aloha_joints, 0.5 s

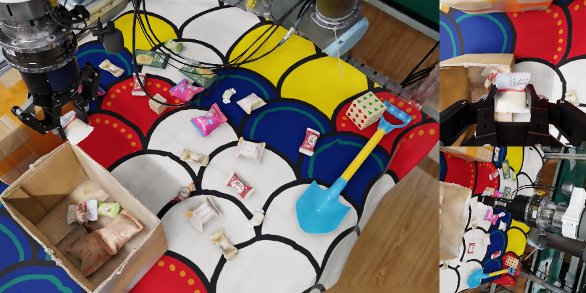R joints -15 -71 67 -90 -89 79, 658 -57 214, 9 0 -100, -100 4 -9, 41. Camera 784 327 744, -41 -28 -87, -62 79 4
[-0.269, -1.246, 1.167, -1.577, -1.555, 1.374, 0.47]

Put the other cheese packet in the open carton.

[-0.191, -1.099, 1.057, -1.666, -1.552, 1.453, 0.63]
